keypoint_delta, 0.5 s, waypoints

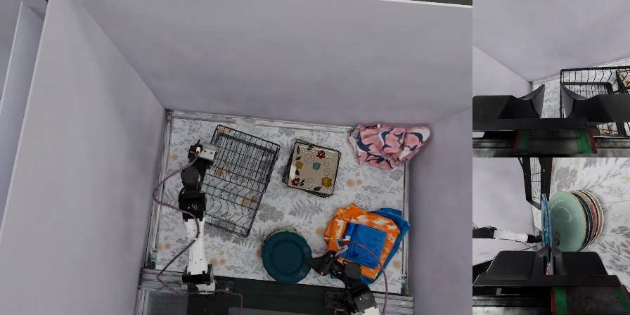R 287 1378 -213, -73 47 50, 50 86 -7, 6. L -120 1178 227, 19 27 94, 95 19 -25, 37. Camera 1533, 0 99 15, 100 0 0

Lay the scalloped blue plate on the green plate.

R500500500503505499497495500 L500523508511517485521527491
